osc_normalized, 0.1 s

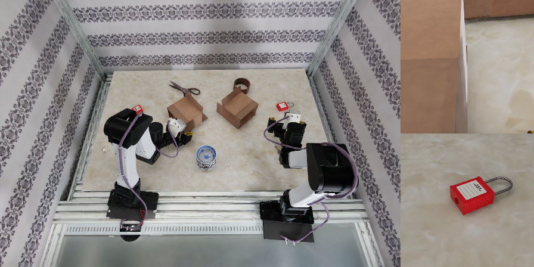R 376 -315 94, 93 -12 -34, -11 -99 3, 93. L 332 119 41, 65 -70 -29, -74 -68 -1, 45. Camera -193 -7 925, 50 6 -87, 9 -100 -2

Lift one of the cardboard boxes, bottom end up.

[-0.004, 0.044, 0.034, -0.014, -0.032, 0.077, -0.90, 0.008, -0.013, -0.007, -0.004, 0.000, -0.010, 0.24]
